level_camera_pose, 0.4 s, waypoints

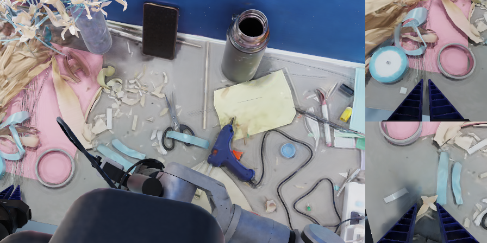R -117 1130 115, -42 89 21, 45 0 89, 38. L -368 1104 98, 4 74 67, 100 0 -6, 12. Camera 1151, 0 98 22, 100 0 0
R471783279458589521545500589038 L408776275504574567600500494012

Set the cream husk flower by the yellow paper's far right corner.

R471785278459589521545500589038
